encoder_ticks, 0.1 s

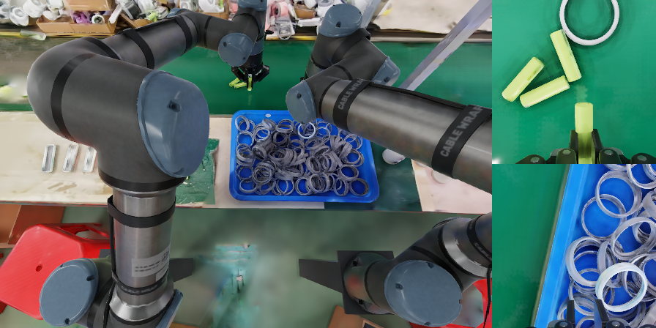R joints -58 -102 -112 -56 90 109, 506 -188 109, -1 0 -100, -97 -23 0, 20. L joints -108 -133 -74 -64 90 -14, 657 -9 51, -1 0 -100, -8 -100 0, 14. Camera 69 3 747, 36 0 -93, 1 -100 0
1390,885,776,1410,3074,3287,20,817,538,1210,1317,3072,1890,14

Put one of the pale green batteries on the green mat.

1385,788,921,1360,3073,3142,20,843,700,1016,1354,3069,1876,0
